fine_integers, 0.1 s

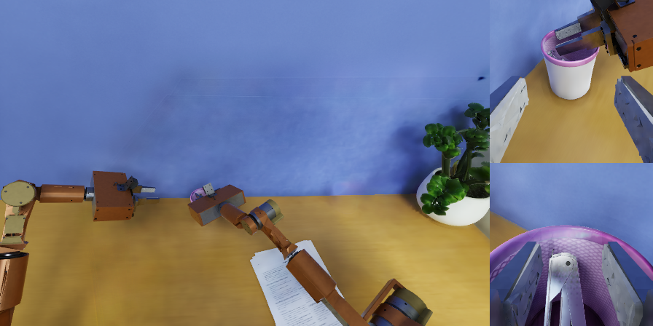R 785 143 102, 75 55 -36, 60 -80 0, 29. L 699 271 180, 45 -77 -46, -86 -50 1, 42. Base. Camera 208 1 677, 80 0 -61, 0 -100 1
78521,14276,10185,-22169,-7352,-15225,2894,69933,27144,18003,20063,-11461,12191,4217,0,0,0

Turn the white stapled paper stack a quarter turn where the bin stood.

78370,14309,10612,-22110,-7342,-15264,2748,69929,27155,18006,20069,-11456,12193,4127,-1,0,-7
